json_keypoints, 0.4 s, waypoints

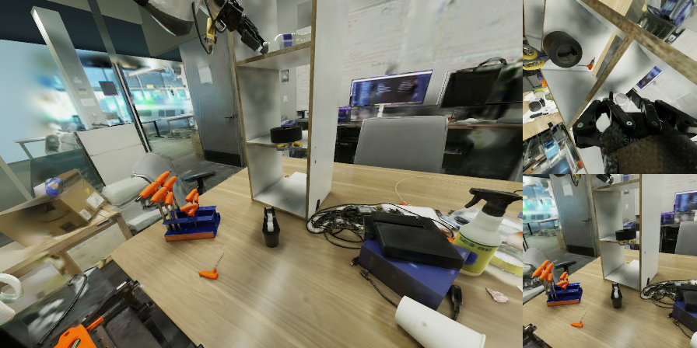R 815 105 646, 76 -32 -56, 64 49 59, 44. Camera 204 -281 487, 74 54 -41, 56 -83 -8
{"arm": {"points": [723.1, 143.2, 714.1, 794.0, 89.4, 627.5, 835.0, 120.4, 665.4]}}

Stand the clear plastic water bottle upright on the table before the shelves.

{"arm": {"points": [724.0, 138.1, 715.0, 794.3, 86.2, 626.8, 835.3, 117.5, 663.9]}}
